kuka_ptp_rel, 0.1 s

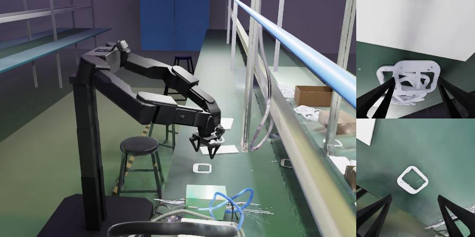R joints -70 36 89 -67 -75 13 73, 525 -243 85, 0 0 -100, 71 -70 0, 98. L joints 70 -3 -103 34 73 -28 -73, 549 70 21, -5 19 -98, -91 -41 -3, 87. Camera 560 -1766 809, -10 93 -34, 99 10 0

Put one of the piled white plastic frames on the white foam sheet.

R: GRIP(100.0)
L: PTP_REL {A1 0.28, A2 -0.11, A3 0.18, A4 0.34, A5 0.20, A6 0.15, A7 -0.40}
L: GRIP(80.6)
